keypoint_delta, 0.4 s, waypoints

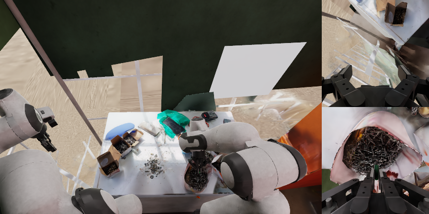R 247 1021 356, 12 84 -53, 99 -5 15, 7. L -501 731 373, 0 100 0, 66 0 -75, 85. Camera 1120, 1 77 63, 100 -2 0

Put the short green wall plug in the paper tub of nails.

R504496496503505510490506508 L500500500
